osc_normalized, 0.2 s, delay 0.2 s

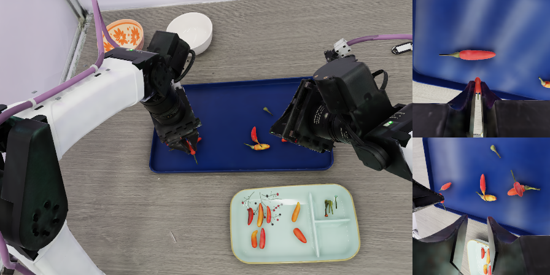R 325 18 93, 54 54 -65, -1 -76 -65, 27. L 321 204 44, 14 0 -99, 43 -90 5, 7. Camera 0 0 704, 44 22 -87, 10 -97 -20

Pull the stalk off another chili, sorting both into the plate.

[0.000, 0.000, 0.000, 0.000, 0.000, 0.000, 0.37, 0.036, -0.125, 0.002, -0.134, -0.014, -0.090, 0.87]
